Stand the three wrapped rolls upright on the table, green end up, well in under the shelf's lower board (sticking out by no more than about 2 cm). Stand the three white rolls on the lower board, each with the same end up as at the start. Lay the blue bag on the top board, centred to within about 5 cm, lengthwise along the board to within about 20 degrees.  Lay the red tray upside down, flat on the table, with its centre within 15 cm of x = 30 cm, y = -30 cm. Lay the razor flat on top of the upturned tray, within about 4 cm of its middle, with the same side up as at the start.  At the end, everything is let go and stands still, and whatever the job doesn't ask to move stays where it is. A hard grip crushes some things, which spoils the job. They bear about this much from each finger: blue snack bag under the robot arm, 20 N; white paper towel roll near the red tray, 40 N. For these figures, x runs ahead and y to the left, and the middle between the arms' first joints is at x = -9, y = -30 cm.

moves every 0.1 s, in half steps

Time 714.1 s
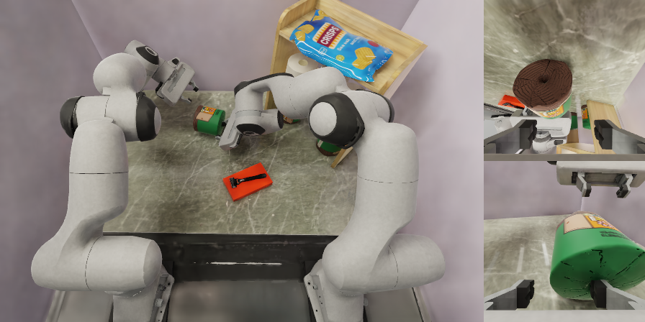C559 R483721419423558525530498595061e565610345 L456701448577558474532500595061e426624352

R472520523495506503500
R477520520495506503500
R481518520496506505500
R486518520496506505500
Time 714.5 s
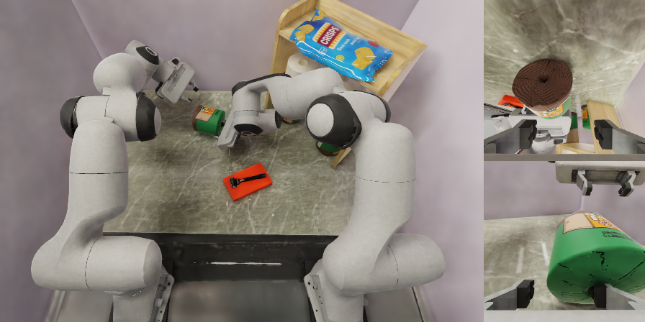C559 R481722419423558526530498595061e564611346 L456701448577558474532500595061e426624352

R486516520496506505500
R485516518496506505500
R487514517498504504500
R488512511
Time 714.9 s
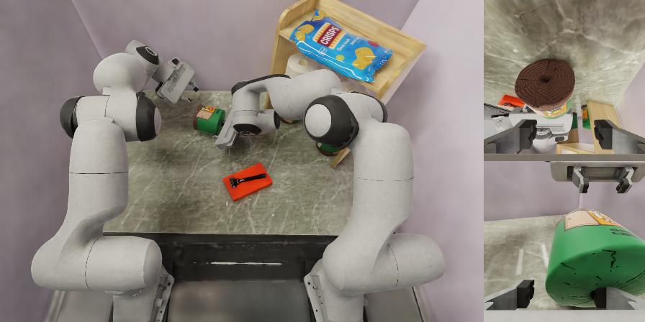C559 R480723421422557526532500595061e563613347 L456701448577558474532500595061e426624352

R494506506
hold
R502496499
R503494498
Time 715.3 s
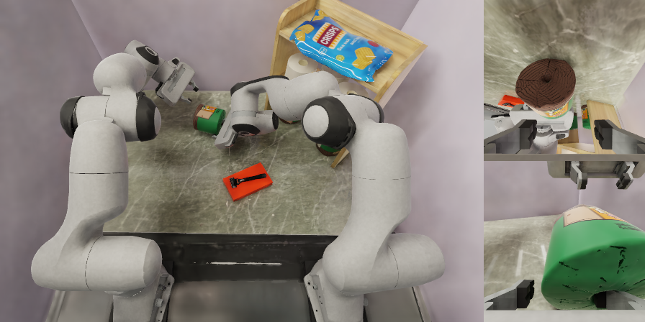C559 R479724422422557527533501594061e563615347 L456701448577558474532500595061e426624352

R502494496
R502494496
R502494496
R503494498
R503494498
R503494498
R503494498
R503496498499500498491
R504496495499500498491
R504498495499500498481
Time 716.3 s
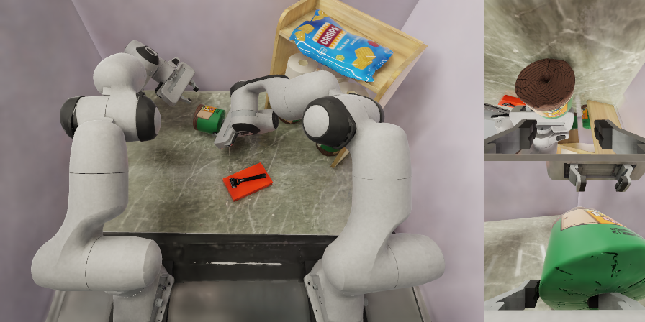C559 R479724422423557527533500594044e563615347 L456701448577558474532500595061e426624352

R503500494499498498481
R503502494500498500481
R501502495500498500481
R502502496500498500491
